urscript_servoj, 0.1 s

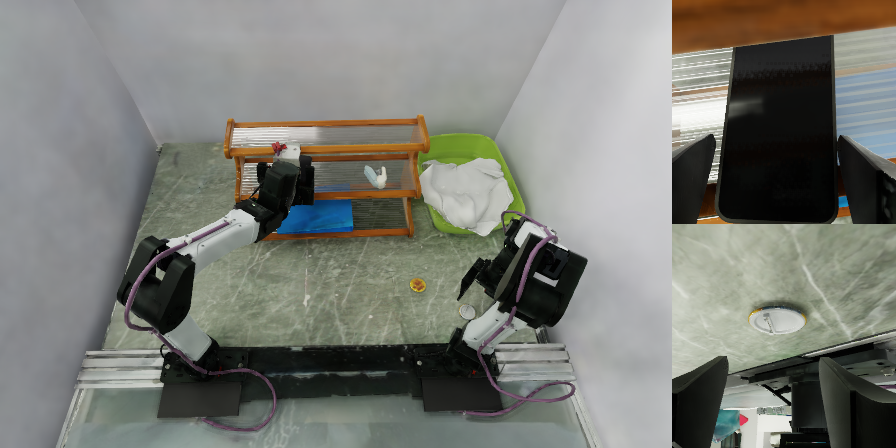R joints -32 94 51 -64 -3 11, 138 -370 42, -22 20 -96, -68 -73 0, 64. L joints -33 94 63 3 -24 -12, 426 104 177, 91 -10 -41, -11 -99 0, 87. Camera -186 9 956, 53 -3 -85, -2 -100 2
servoj([-0.5501, 1.6380, 0.8830, -1.1255, -0.0510, 0.1936]) # right
rq_move(68) # right
servoj([-0.5764, 1.6351, 1.0972, 0.0546, -0.4244, -0.2032]) # left
rq_move(2) # left

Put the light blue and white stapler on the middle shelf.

servoj([-0.5577, 1.6951, 0.8205, -1.0032, -0.0496, 0.1911]) # right
rq_move(67) # right
servoj([-0.5777, 1.6256, 1.1283, 0.0087, -0.4247, -0.2043]) # left
rq_move(0) # left
